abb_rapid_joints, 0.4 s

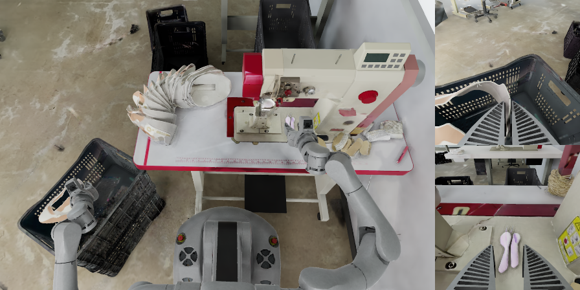R joints -27 -62 -29 -112 110 -51 -54, 693 -276 57, 79 5 -62, 5 -100 -1, 48. L joints 103 48 -47 -118 -97 53 53, 444 638 -75, 60 42 -68, 59 -81 2, 8. Camera 1 11 1124, 48 3 -88, 3 -100 -2
T_ROB_R: MoveAbsJ [-26.7,-62.1,-29.2,-111.7,110.0,-51.2,-53.8], vmax, fine, tool0;
T_ROB_R: g_MoveTo 47.6;
T_ROB_L: MoveAbsJ [102.9,48.0,-47.1,-117.8,-97.1,52.7,53.0], vmax, fine, tool0;
T_ROB_L: g_MoveTo 8.2;

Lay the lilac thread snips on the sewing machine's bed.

T_ROB_R: MoveAbsJ [-27.4,-67.8,-27.8,-117.4,117.1,-49.2,-57.2], vmax, fine, tool0;
T_ROB_R: g_MoveTo 49.5;
T_ROB_L: MoveAbsJ [96.3,51.7,-34.2,-100.3,-97.0,49.6,51.8], vmax, fine, tool0;
T_ROB_L: g_MoveTo 0.0;
